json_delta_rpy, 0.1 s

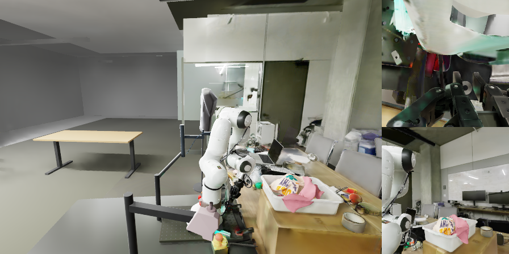R 169 207 124, -42 -16 -90, -19 98 -9, 16. Camera -115 -976 913, -1 98 -20, 100 1 0

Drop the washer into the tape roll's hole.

{"arm": {"position": {"x": -0.4, "y": -0.4, "z": -0.5}, "grip": 0.00}}
